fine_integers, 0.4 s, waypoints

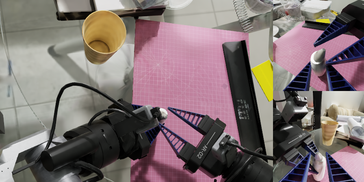R 268 -53 114, 63 77 -13, 78 -62 6, 37. L 276 -48 64, 36 -84 -41, -92 -39 1, 34. Camera 148 200 915, 21 -23 -95, -5 -97 22
26802,-5288,11411,-18023,-9218,-16334,3740,27604,-4766,6448,18602,-12240,11995,3419

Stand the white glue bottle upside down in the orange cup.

25854,-8153,14965,-17562,-9929,-16136,5976,27592,-4533,8019,18694,-12245,11909,0
